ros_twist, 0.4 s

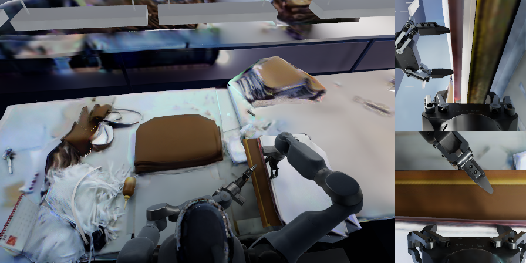R 493 -433 136, 0 0 -100, 100 1 0, 103. L 527 -363 123, 68 -73 -5, 0 7 -100, 67. Camera -88 30 1252, 63 -4 -78, -4 -100 2

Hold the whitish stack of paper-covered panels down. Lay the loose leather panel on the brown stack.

right_twist: {linear: {x: 0.000, y: -0.001, z: 0.001}, angular: {x: 0.00, y: 0.00, z: 0.00}}
right_gripper: {position: 0.103}
left_twist: {linear: {x: 0.000, y: -0.001, z: 0.003}, angular: {x: 0.02, y: -0.03, z: -0.01}}
left_gripper: {position: 0.000}
